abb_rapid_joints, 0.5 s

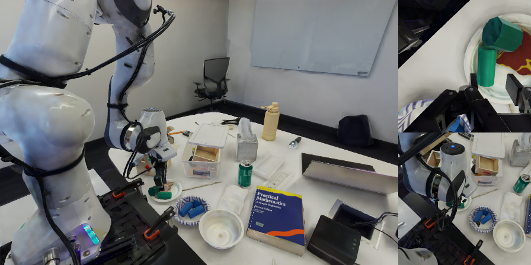R joints 22 34 -2 -157 -1 191 66, 323 112 81, 0 -1 -100, 72 69 -1, 40. Camera -16 -470 649, 63 65 -44, 71 -70 -2
MoveAbsJ [22.0,34.0,-2.3,-157.0,-0.5,190.7,66.0], vmax, fine, tool0;
g_MoveTo 40.3;

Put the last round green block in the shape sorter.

MoveAbsJ [21.4,42.7,-1.8,-152.2,-0.6,194.6,66.0], vmax, fine, tool0;
g_MoveTo 39.6;
